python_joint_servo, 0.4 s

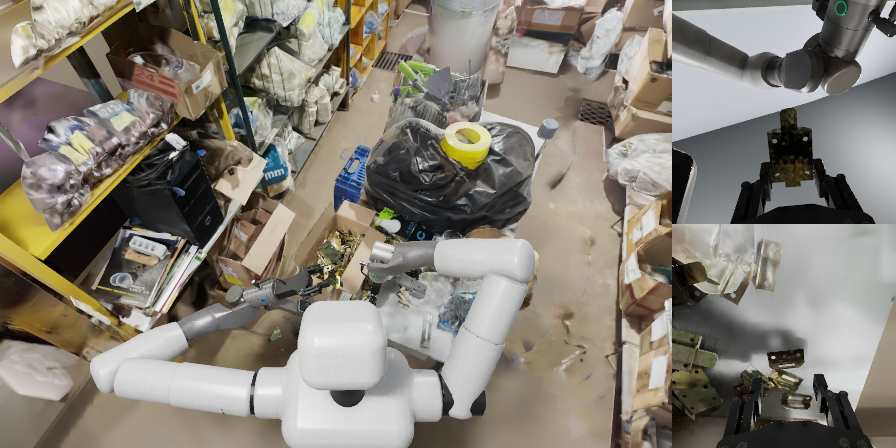R joints 130 21 -135 -110 -73 -51 -14, 340 -86 48, 0 5 -100, -96 29 2, 48. L joints -92 84 116 -131 79 29 46, 269 57 318, 10 -90 42, 98 2 -17, 40. Camera -159 11 1185, 56 2 -83, 1 -100 -1
right.servo_j([2.272, 0.374, -2.349, -1.915, -1.282, -0.883, -0.248])
right.gripper.move(0.048)
left.servo_j([-1.611, 1.460, 2.019, -2.290, 1.379, 0.507, 0.811])
left.gripper.move(0.040)

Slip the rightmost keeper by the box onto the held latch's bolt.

right.servo_j([2.276, 0.326, -2.365, -1.908, -1.338, -0.866, -0.296])
left.gripper.move(0.000)
